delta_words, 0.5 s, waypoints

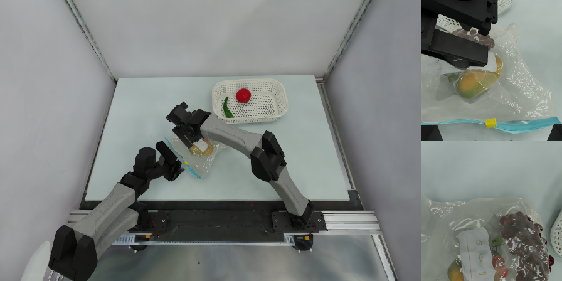R -80 846 505, -13 84 52, 75 -26 61, 72. L -159 882 383, 65 52 55, 65 -1 -76, 38. Camera 955, -3 87 50, 100 3 0

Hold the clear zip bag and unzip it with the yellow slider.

R left 1 down 16 away 1 cw 1 tipleft 1 open 1 L down 1 tipaway 0 close 1
